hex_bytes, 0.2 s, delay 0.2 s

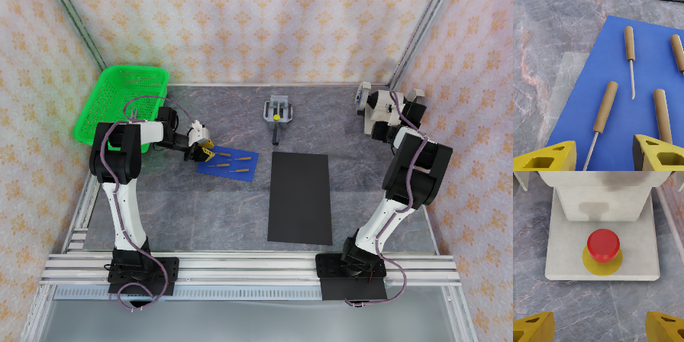R 448 844 635, 14 74 66, 98 0 -20, 50. L -168 888 588, 84 54 8, 11 -2 -99, 31. Camera 928, -1 87 49, 100 1 0

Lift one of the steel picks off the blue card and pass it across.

806803800800800800771800800800800800800AE2
